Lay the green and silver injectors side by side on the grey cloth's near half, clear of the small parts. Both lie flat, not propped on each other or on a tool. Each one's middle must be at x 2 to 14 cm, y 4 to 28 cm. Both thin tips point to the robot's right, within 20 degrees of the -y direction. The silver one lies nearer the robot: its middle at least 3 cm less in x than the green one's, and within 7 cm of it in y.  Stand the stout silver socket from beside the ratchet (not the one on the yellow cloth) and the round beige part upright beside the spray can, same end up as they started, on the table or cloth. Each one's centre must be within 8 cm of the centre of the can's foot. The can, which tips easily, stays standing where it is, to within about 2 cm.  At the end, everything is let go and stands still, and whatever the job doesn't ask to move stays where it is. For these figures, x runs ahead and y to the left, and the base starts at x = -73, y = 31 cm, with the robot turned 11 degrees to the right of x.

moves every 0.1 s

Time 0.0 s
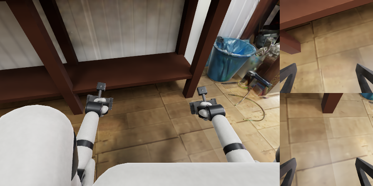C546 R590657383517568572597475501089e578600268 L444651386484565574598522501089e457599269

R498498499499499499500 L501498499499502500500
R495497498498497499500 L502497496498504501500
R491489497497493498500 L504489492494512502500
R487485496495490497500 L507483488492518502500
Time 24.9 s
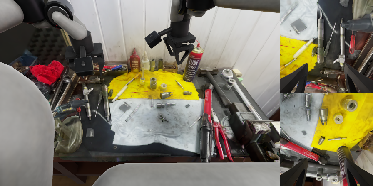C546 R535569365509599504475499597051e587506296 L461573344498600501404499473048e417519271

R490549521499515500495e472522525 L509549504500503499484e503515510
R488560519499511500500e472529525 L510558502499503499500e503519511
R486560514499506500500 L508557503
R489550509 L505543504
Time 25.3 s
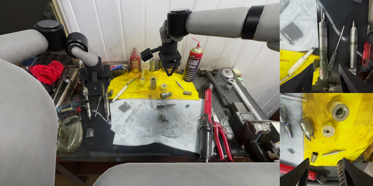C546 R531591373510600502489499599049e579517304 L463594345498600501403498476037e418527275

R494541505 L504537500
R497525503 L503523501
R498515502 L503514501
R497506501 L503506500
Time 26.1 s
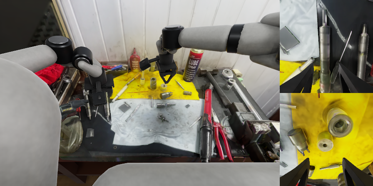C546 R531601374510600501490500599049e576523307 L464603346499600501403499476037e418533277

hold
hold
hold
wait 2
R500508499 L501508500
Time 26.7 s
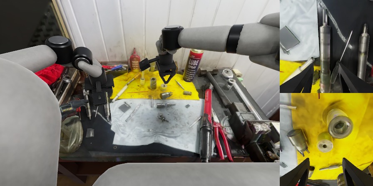C546 R530601374510599502489499599049e576524307 L464604346499600501403499476037e418533277

R499517498500499500500 L502516500500500499500
R499526497 L503524498
R499528498 L503526498
R499522499 L502521499
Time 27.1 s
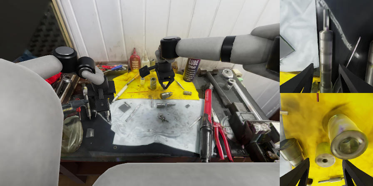C546 R530611374510599502489499599049e575529308 L465613346500600501403500476037e419538277

R499515499 L502515499
R499508500 L501508500
R499505500 L501505500
R500502500500500500460 L500502500500500499463
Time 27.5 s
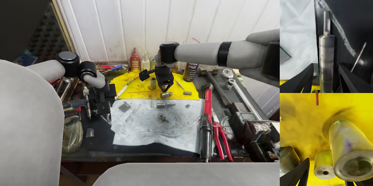C546 R530615374510599502489500599049e574531308 L465616346500600501403500476037e419540278

R500501500500500500460 L500503500500500499463
R500500500500500500464 L497501497500500500477
R500500500500500500469 L498501496499500500479
R500498500500500500469 L498498498499500501479
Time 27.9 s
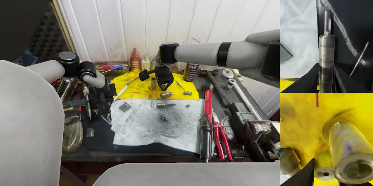C546 R530615374510599501489500599031e574532308 L465616346502600502403502476023e419540278

R500496500500500500469 L498496498499500501479
R500492500 L499491498
R500488500 L499487498
R502478500 L498476500
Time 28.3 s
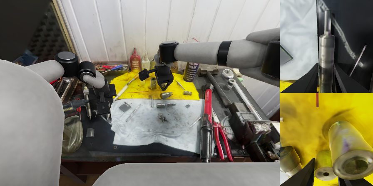C546 R529613374510599502488500599031e574530308 L465615344502600499403502475023e419539277

R502470500 L498466501
R505473501 L498466504503502501490
R506479501 L498472504503502501490
R503488500 L498484502
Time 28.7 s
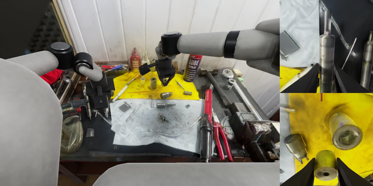C546 R530606374510599502487500599031e576526307 L465607345502600500403502474023e418534276

R502493500 L499489502
R501495500 L500491502
R501495500 L499491502
R501495500 L499491502
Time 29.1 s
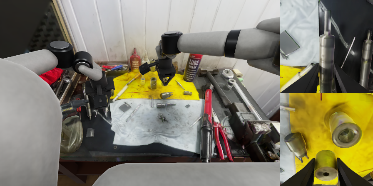C546 R530605373510599502487500599031e576525307 L465606345502600500403502475023e418534276

R502495500 L500492502
R501496501 L500495502
R501497501 L500498500
hold
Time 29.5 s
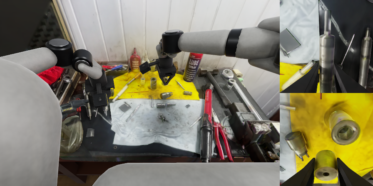C546 R531604374510599501488500599031e577525307 L465605345501600501403501476023e418533276

hold
R505499500500496500490 L505498499500496500490
R509499500500492500490 L511497497500493500490
R521499501500484500490 L523497493499486500490
R530499503500477499490 L531497489499480501490
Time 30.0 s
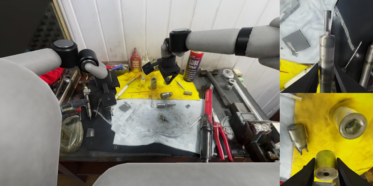C546 R534604374508600503471500596031e581523305 L471604343501600501408501462023e418533276

R538500503501474498490 L539495486499477500490
R540499502501473499490 L542494485500475500490
R536500501500475500490 L542496485500474500490
R532501502500478499490 L546497483500475500490e514502518
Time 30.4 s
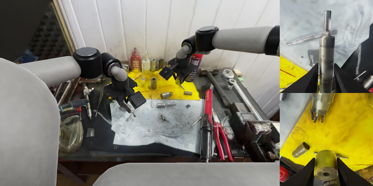C546 R548603374508600506438501578031e591521300 L487602337500600500429500430023e420534278

R522501503501481500490 L546498482500474500490e520501524
R514502501501484500490 L547496484501475500490
R512503500500479500490 L548496484502476499490
R514503500500474500490 L548501479501475499490e539506536
